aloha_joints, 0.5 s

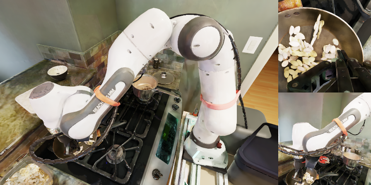R joints 1 20 30 -113 -14 130 10, 526 301 104, -1 0 -100, -47 88 0, 3. Camera 156 477 699, 28 -70 -66, -93 -37 0
[0.021, 0.347, 0.529, -1.972, -0.247, 2.274, 0.182, 0.04]

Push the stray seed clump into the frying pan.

[-0.046, 0.165, 0.474, -2.145, -0.127, 2.317, 0.430, 0.19]
